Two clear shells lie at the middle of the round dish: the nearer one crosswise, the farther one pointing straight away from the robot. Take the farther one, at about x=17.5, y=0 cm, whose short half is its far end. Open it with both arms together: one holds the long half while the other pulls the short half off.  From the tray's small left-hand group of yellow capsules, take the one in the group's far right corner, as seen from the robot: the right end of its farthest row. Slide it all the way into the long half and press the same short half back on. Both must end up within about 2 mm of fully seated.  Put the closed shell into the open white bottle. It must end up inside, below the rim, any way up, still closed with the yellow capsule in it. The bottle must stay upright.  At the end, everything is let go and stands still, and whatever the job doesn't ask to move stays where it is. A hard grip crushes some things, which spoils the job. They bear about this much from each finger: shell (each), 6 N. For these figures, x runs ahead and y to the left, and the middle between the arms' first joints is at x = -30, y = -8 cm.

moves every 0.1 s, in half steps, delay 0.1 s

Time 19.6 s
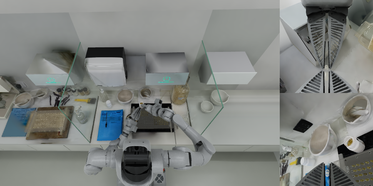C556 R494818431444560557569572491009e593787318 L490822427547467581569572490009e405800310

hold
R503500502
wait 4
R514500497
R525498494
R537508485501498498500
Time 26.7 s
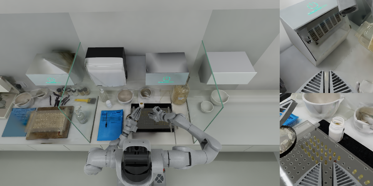C556 R511848427451572549570500571019e601778319 L490822427547467582569572490009e405800310

R492494540501500503495
R494496534
R495496527
R496496514
R497500510e491510499
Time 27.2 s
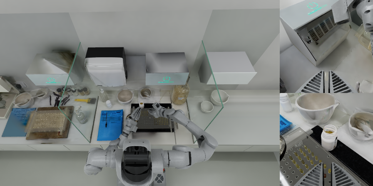C556 R511847435450571550570500571014e597780324 L490822427547467582569572490009e405800310

R498506508e489512498
R496508507
R496508507
R495504504
R496504502
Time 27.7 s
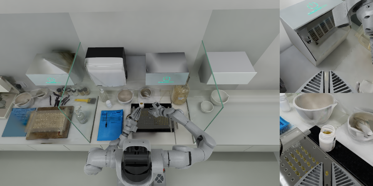C556 R510849436450571549570500571014e595781325 L490822427547467582569572490009e405800310

R497506501
R497506501
R496504500
R497502498
R497500498
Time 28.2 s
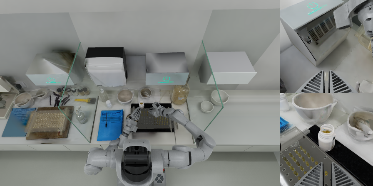C556 R510850437450571549570500571014e595782325 L490822427547467582569572490009e405800310

R497500498
R497500498
R497500498
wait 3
R498504499
R499508497
R499510497
R501512498
R500512500
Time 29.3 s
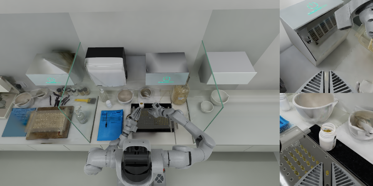C556 R510852437450571549570500571014e595782325 L490822427547467582569572490009e405800310

R500508500
R498504499
R498504499
R500504500
R500504500
